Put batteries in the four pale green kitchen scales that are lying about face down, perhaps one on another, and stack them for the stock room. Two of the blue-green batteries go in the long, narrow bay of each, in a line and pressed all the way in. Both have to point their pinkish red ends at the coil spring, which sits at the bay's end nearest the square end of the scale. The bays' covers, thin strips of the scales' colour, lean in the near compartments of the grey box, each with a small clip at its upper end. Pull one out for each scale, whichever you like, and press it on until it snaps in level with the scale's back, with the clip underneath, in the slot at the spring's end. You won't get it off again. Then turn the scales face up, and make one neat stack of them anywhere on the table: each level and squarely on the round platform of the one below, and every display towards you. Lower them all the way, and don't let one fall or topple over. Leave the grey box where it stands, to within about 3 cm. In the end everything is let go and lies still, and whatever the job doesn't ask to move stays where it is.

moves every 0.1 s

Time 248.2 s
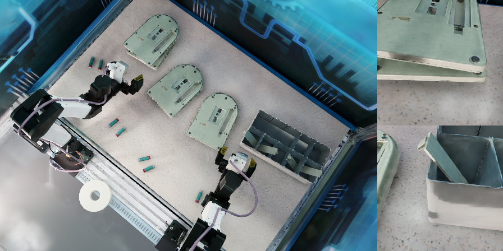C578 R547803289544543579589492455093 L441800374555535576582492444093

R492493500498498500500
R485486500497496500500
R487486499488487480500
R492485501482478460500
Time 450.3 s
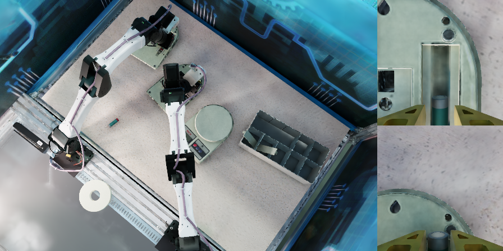C578 R507805364553570547567499426013 L475807411523591535584500445018

R497515493495500502490 L502492502
R498515493494500502490 L502492502
R498515493494500502490 L502493502
R498514493494500502490 L502493502
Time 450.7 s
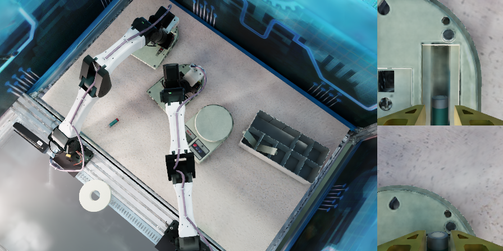C578 R506806364552572546567498426013 L475807411523591535584500445018

R499513495496500501490 L502493502
R499511496497500501490 L502493501
R499510497 L502494501
R499509497 L501497501
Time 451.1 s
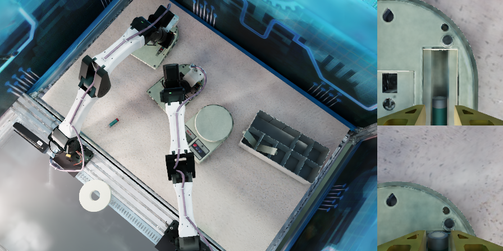C578 R506806363552572545567498426013 L476805412525590537584499445018

R500509497
R500509497 L500504499
R499509498 L499505499
R499509498 L499505499
R500508498 L499504499
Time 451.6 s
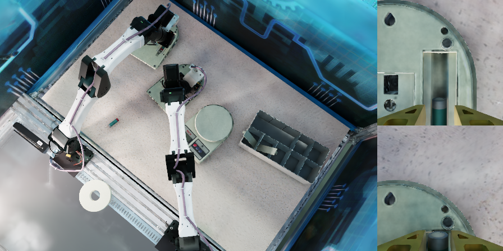C578 R506807363552573545567497426013 L476804412525589537584499445018

R499507499 L499504499
R499505500 L499505499
R499505500 L499504499
R499504500 L499504499
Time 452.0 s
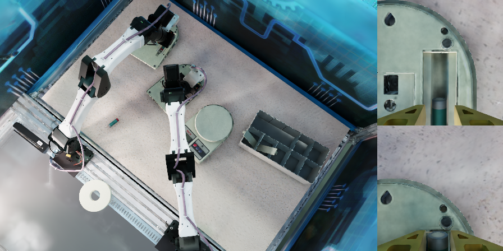C578 R507808363552573544567497426013 L476804412525589537584499445018

R499503500 L499504499
R499498500 L499504499
R500496500 L499504499
R500496500 L499504499
R500496500 L499504499
R500496500 L499504499
R495496498500499500490 L499504499
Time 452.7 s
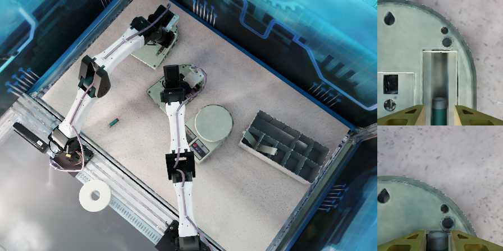C578 R506809363552573543567496426013 L476805412525590537584499445018

R491496497499497500490 L499503499
R491496497 L500502499
R488496496498497501490
R485496495497496502490
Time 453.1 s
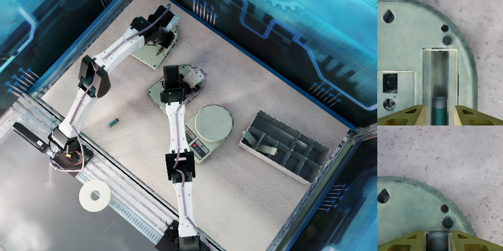C578 R506809363553573544567496426013 L475805412525590537584499445018

R483495495497495502490
R480495494496495502490
R477496493496494502490
R475495492495494503490
R476495493496494503490
R476495493496494503490
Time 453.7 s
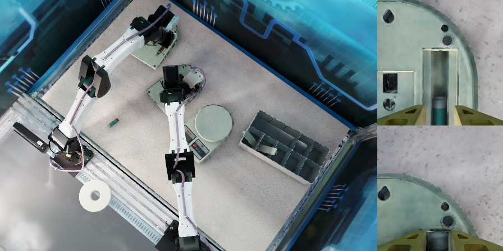C578 R506809362552573543567495426013 L475805412525590537584499445018

R477495494496494503490
R477495494496494503490
R477495494496494503490
R478494495497495502490
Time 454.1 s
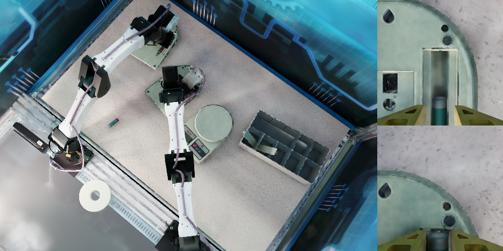C578 R505810361551575542568494427013 L475805412525590537584499445018

R480493497498495502490
R483493498499496502490
R488493499500496501490
R492493501
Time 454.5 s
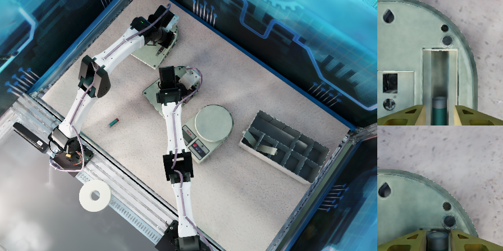C578 R502810360550576542569494428013 L475805412525590537584499445018

R493494501
R494494501
R503493501501500499490
R512492501502502497490
R511492501502502497514
R511492501502502497500
R510492501502502497500
R508493503502501499492
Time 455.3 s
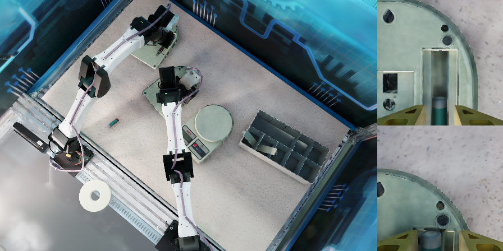C578 R502810359551576540569492428024 L475805412525590537584499445018

R508493503503501499492
R509493504503501499495
R511492504503502498500
R511492503503502498500
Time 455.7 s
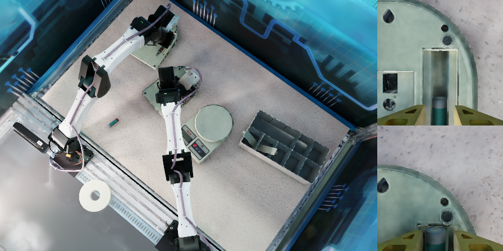C578 R502810359551576541569492428018 L475805412525590537584499445018

R511493503503502498500
R511493503503502498500
R510493503502502499500
R509493503
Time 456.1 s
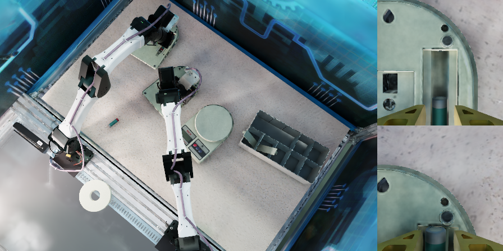C578 R502810359551576541570492429018 L475805412525590537584499445018

R507494503
R504485502
R504476501
R502470498
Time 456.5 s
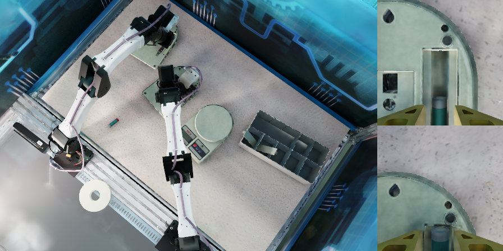C578 R501804361549575544570495429018 L475805412525590537584499445018

R501473493500501499500
R497483485497501499500
R494483481496500500500
R496480485
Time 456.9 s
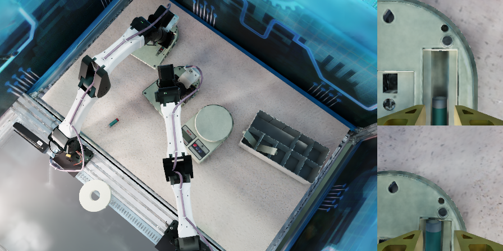C578 R501803357549578540571492430018 L475805412525590537584499445018

R497473491
R498471497505502500500
R499476497504502500500
R499480497503502499500
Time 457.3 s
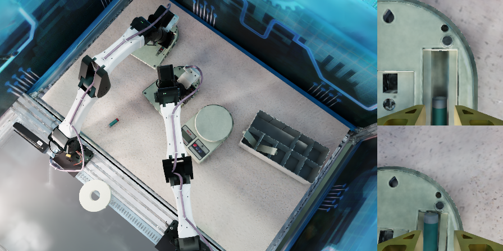C578 R500800356548578540571492430018 L475805412525590537584499445018

R500480498504502499500
R500480499504502499500
R501480501505502499500
R502487500503502499500
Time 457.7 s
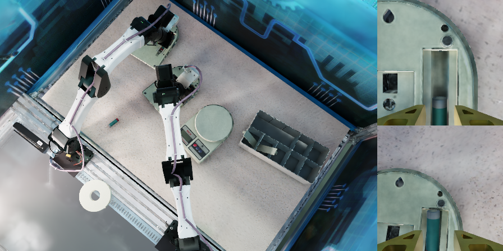C578 R499796356547578542571494430018 L475805412525590537584499445018

R503495501
R503499501
R503502501
R502507500
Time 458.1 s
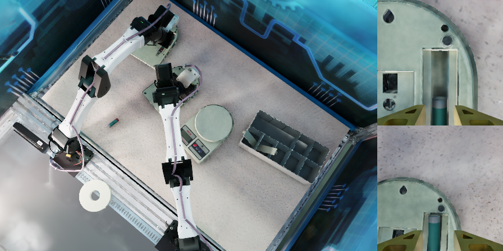C578 R500793356548576543570496429018 L475805412525590537584499445018

R501510499
R501510499
R500510499
R500510499
R500509500
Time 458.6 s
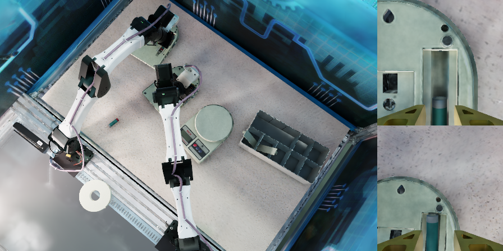C578 R500793356549576543570495429018 L475805412525590537584499445018

R500507500
R500506501
R500506501
R500505501
R500505501
R500505501
R500505501
R508494494496497498500
R517484488491494496500
R517482487491493496500
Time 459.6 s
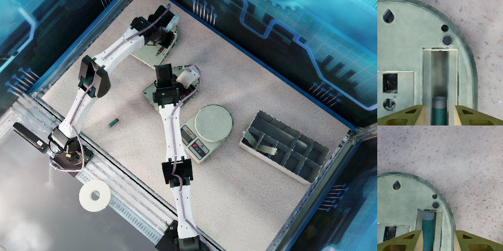C578 R501793355549577541572491431018 L475805412525590537584499445018

R523477481488490494506
R532482474483487493506
R538478467479484492505
R539463466481482493500
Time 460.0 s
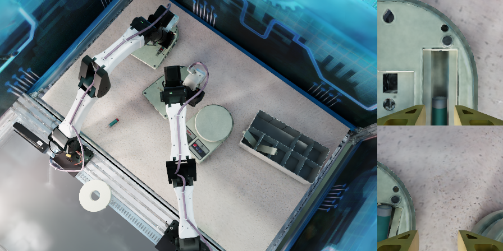C578 R510796349552580530577472442023 L475805412525590537584499445018

R538454467483480495500
R535456466483478496500
R533463465482477497505
R533471464481477498505
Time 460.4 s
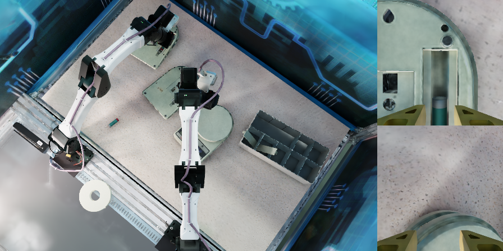C578 R522790341552582524583458462027 L475805412525590537584499445018

R533474465481477499505
R533475464481476500500
R532475464482476501500 L504491490498496498500
R531475463482475502500 L509481479496493496500
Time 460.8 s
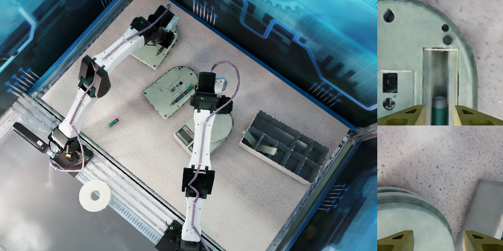C578 R534790332550585516586451488030 L476805412524590536585499447018

R520474472488480503500 L507480480496493496500
R519475472489480503505 L512479470495489494500
R520476470488479504505 L515477464495485492500
R515477474490483504500 L511476470496486492500
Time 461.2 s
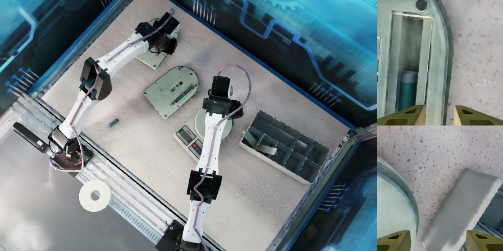C578 R543789325548587511587451510035 L479808402522593531589494455018

R521476472490482505500 L509470483494469485500
R523476469489480506500 L505467496492452479500
R516475474492482506500 L501469502493456481500
R517475472492482506505 L505470489494464484500
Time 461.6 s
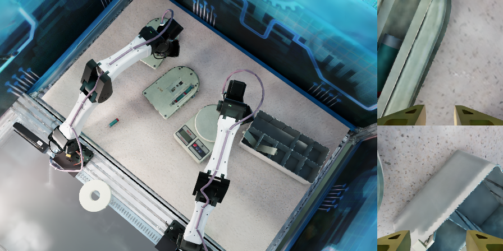C578 R552790319544589506585456528036 L481808398522593530597481488018

R517476471492481506505 L511470476495472486500
R513477473493482506500 L512470472496478488500
R517479470492481507500 L519468466497480488492
R519481468492480508500 L522468465497479488492
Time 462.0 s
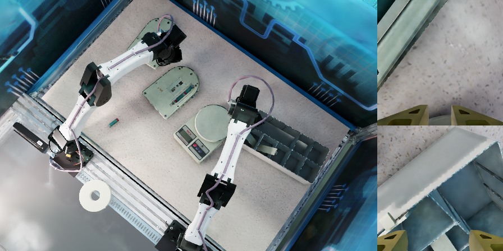C578 R560790313541591503581462544039 L484807389521594527596475511012

R515482471493481508500 L518471471498481489500
R516483470493480508500 L517473469497479489500
R516484470493479509500 L515474467496478489500
R512484473494480509500 L514474472497480490500
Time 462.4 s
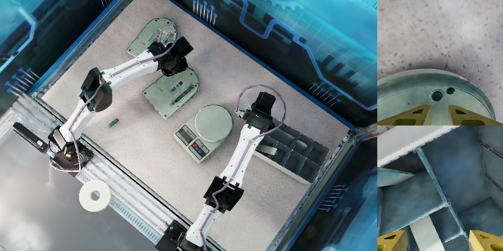C578 R569791306537593499575471560039 L489807378521595524591472530010

R514486471494479510500 L516475470498479490490
R513488473494479510500 L516477471498479490490
R512489475495480510500 L513479472498480491500
R505488482497485508500 L509477483500485492500
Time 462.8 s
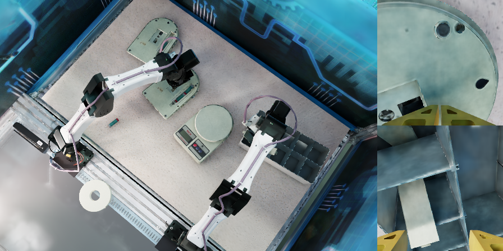C578 R576792299532595497566480573039 L494808367521595522584471545000

R503489486498486508500 L508476489501486493500
R501491489499487508500 L507476492501487493500
R501492489499489509500 L506476492502488494500
R502495488499491509500 L506477492502490494500
